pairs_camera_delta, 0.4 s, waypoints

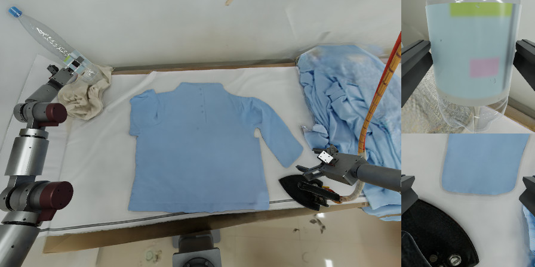R 425 103 643, -7 -1 100, 71 -70 4, 83. L -575 -322 732, -8 -74 67, 83 -42 -37, 70. Camera 760, 5 -29 -95

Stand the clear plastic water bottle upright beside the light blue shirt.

R: position x=+0 y=+0 z=+0 | L: position x=+11 y=+28 z=-61 rotation rx=-0.5 ry=-0.4 rz=-0.1 grip=-40
